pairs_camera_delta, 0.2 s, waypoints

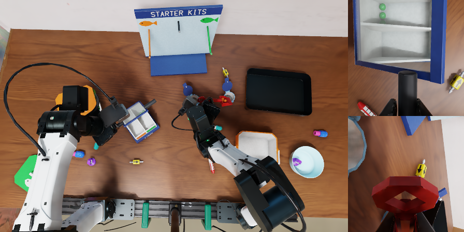R 139 -58 833, 24 -68 69, 29 -63 -72, 13. L -199 38 713, 32 8 94, 59 76 -26, 13. Camera 874, 0 -25 -97

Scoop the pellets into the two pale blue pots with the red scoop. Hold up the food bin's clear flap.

R: position x=-4 y=-3 z=-11 rotation rx=-0.2 ry=-4.5 rz=-0.4 grip=-13 | L: position x=+0 y=+0 z=+0 grip=-5
